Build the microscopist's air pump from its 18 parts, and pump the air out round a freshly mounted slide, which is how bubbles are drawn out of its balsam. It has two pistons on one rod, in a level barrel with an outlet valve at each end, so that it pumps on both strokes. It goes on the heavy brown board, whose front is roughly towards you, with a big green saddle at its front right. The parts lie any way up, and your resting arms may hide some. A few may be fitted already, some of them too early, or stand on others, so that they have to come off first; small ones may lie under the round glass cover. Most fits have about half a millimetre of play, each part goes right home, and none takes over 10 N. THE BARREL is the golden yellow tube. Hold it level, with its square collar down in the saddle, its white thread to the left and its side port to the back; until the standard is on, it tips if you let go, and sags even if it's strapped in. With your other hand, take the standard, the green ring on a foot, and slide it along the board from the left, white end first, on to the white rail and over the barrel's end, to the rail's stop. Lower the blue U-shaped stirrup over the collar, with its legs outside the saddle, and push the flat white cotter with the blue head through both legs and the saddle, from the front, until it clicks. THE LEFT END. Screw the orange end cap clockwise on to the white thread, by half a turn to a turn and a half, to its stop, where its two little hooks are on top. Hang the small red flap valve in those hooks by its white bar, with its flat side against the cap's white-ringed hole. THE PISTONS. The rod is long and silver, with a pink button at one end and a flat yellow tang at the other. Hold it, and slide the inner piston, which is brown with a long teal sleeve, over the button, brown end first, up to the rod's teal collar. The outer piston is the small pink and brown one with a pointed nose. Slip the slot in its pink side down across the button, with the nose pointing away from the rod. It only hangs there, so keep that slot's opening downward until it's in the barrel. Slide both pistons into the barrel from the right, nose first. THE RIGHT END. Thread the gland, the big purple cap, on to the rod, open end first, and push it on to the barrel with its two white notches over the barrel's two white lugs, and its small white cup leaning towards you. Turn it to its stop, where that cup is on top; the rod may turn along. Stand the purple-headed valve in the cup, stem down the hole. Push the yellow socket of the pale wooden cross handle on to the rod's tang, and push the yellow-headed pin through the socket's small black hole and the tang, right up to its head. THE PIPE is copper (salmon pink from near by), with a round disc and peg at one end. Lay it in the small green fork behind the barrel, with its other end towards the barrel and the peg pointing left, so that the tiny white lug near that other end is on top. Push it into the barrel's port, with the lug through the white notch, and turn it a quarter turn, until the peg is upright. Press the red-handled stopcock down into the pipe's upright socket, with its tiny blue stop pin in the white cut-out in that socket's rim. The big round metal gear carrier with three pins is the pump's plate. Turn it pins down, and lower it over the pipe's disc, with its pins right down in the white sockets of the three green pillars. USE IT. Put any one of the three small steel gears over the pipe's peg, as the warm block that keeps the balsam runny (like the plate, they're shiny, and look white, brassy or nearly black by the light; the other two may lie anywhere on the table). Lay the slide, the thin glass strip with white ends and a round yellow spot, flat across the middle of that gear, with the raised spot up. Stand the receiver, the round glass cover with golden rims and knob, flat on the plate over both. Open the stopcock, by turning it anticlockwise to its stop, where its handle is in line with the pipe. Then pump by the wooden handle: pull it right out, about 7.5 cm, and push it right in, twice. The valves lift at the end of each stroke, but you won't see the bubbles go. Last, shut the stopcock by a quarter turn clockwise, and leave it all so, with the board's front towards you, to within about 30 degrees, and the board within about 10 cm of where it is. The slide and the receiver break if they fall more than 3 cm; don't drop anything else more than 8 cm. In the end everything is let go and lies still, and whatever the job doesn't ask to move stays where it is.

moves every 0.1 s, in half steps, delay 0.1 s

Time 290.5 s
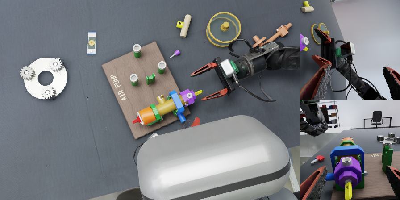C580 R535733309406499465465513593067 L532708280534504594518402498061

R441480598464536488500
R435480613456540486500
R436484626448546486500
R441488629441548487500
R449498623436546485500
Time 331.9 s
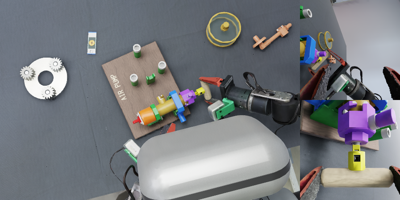C580 R542741306424557531470427561075 L517708276534505594518402498061

R493498494
R493496494
R493496494
R493496494499498502490
R491496494
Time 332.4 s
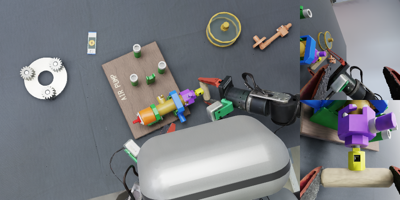C580 R542741306425558532470427561075 L517708276534505594518402498061

R491496494
R492496492
R494496492
R491496494499498504490
R491496494
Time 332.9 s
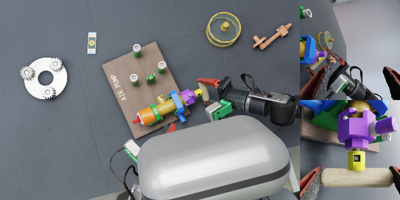C580 R541741305424557531470427562075 L517708276534505594518402498061

R491496494
R490496491
R488494491
R488494491499496504490
R487494488498494506490
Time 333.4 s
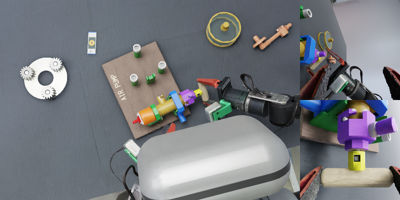C580 R541741305424557532470427561075 L517708276534505594518402498061

R487492488497494505490
R485492486497494505490
R483490485498494506490
R482490483498494506490
R482490483498494506490
R480490482498494506490
R480488480497494505490
R478488480496492507490
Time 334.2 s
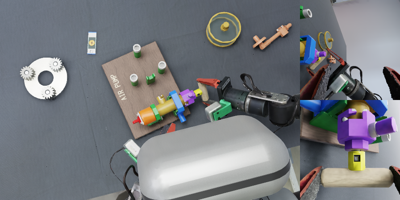C580 R540741305424557532471427561075 L517708276534505594518402498061

R477488479498492508490
R477488479498492508490
R475486477496492507490
R473486476496492507490
R473486476496492509490
R472484474497492510490
R470484473497490510490
